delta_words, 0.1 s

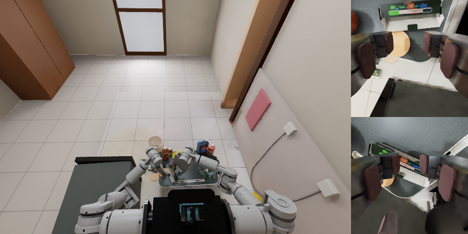R 36 1473 570, -19 98 -1, 69 13 -71, 48. L -75 1426 554, 20 98 6, 29 0 -96, 67. Camera 1549, 1 76 65, 100 -2 0

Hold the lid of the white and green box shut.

R right 1 away 2 tipnear 1 cw 3 tipleft 1 close 7 L right 8 down 10 near 2 ccw 2 close 1
